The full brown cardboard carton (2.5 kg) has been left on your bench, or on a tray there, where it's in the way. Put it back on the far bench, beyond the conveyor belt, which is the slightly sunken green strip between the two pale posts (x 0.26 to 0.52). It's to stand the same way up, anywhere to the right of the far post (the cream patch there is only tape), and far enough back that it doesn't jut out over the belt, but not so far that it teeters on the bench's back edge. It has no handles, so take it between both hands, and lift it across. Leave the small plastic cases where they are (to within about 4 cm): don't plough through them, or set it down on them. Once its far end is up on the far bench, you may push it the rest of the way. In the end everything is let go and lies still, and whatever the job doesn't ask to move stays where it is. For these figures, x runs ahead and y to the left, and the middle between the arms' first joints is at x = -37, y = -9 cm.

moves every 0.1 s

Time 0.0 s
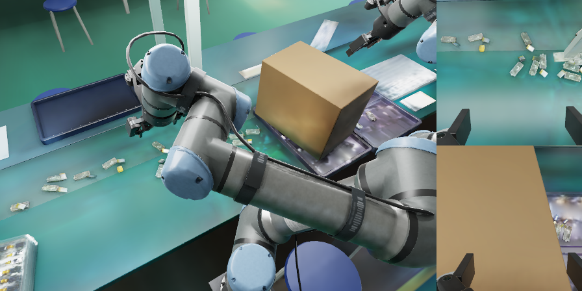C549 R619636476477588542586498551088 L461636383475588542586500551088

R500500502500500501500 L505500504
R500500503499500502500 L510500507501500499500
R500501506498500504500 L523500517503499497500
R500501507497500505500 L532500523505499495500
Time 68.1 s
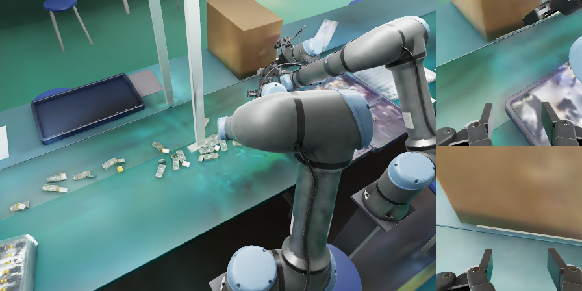C549 R568717573454570555577500564062 L547691487503561579600500496054

R530469474500500500532 L500500500500500500539
R526474477500500500519 L500500500500500500527
R517483484500500500506 L500500500500500500516
R512488489
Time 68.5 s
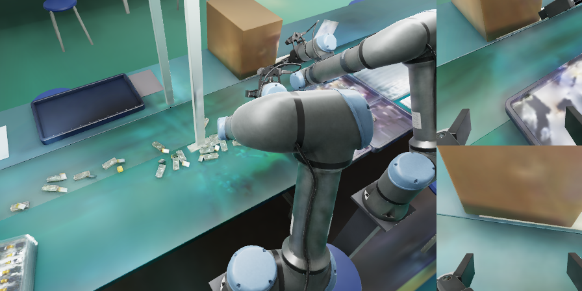C549 R576708566454570555577500564088 L547691487503561579600500496087

R505496496
R503499499
hold
hold
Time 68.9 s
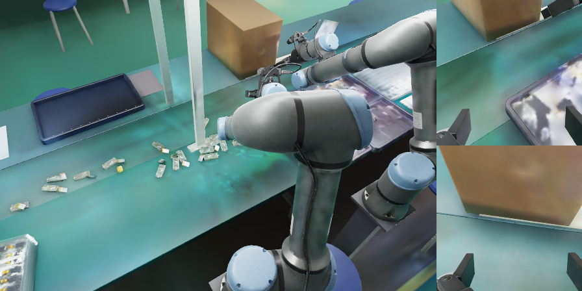C549 R577707565454570555577500564088 L547691487503561579600500496087

hold
hold
hold
hold
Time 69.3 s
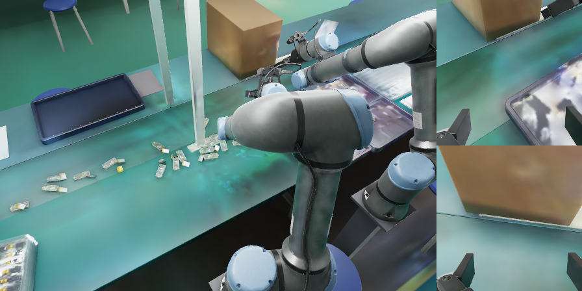C549 R577707565454570555577500564088 L547691487503561579600500496087

hold
hold
hold
hold
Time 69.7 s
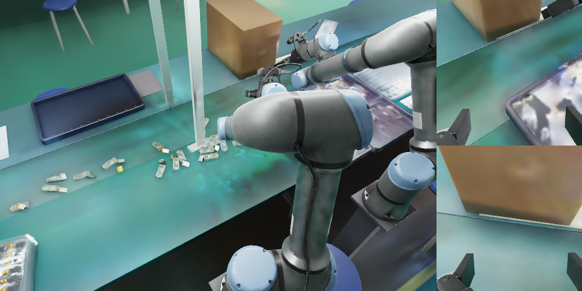C549 R577707565454570555577500564088 L547691487503561579600500496087

hold
hold
hold
hold
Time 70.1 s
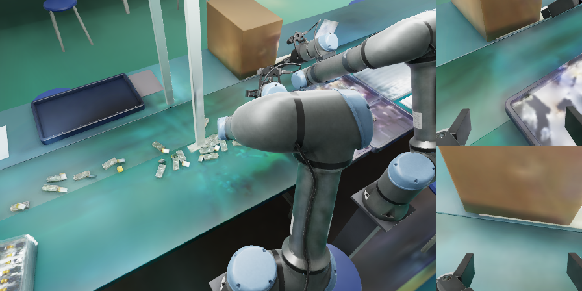C549 R577707565454570555577500564088 L547691487503561579600500496087

done
